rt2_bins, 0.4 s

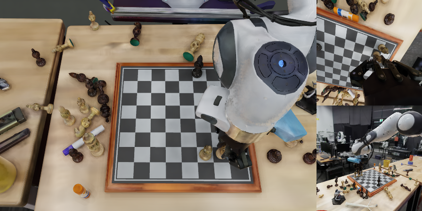R 662 50 64, 0 0 -100, 95 30 0, 21. Camera 862 -104 693, -45 0 -89, 0 100 -1

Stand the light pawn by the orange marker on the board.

0 128 128 128 128 128 128 162
